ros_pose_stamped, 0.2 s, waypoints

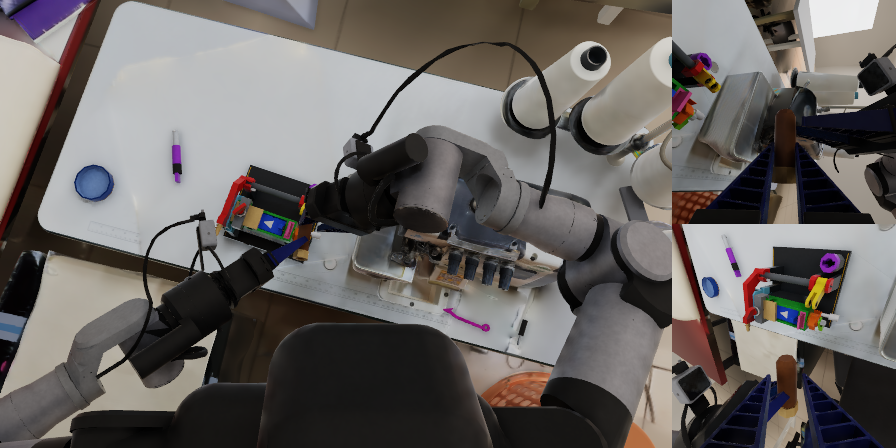R 315 38 240, 2 55 -84, -19 -82 -54, 33. L 287 58 227, 60 -74 -30, 8 -31 95, 22. Camera 145 -1 1159, 18 0 -98, 0 -100 0
right_pose: {position: {x: 0.3147, y: 0.0375, z: 0.2402}, orientation: {x: -0.954, y: 0.093, z: 0.018, w: 0.284}}
right_gripper: {position: 0.0333}
left_pose: {position: {x: 0.2873, y: 0.0583, z: 0.2273}, orientation: {x: 0.775, y: 0.217, z: 0.235, w: 0.545}}
left_gripper: {position: 0.0221}

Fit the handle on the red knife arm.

right_pose: {position: {x: 0.3145, y: 0.0410, z: 0.2347}, orientation: {x: -0.953, y: 0.095, z: 0.017, w: 0.288}}
left_pose: {position: {x: 0.2878, y: 0.0581, z: 0.2275}, orientation: {x: 0.775, y: 0.218, z: 0.235, w: 0.544}}
left_gripper: {position: 0.0000}
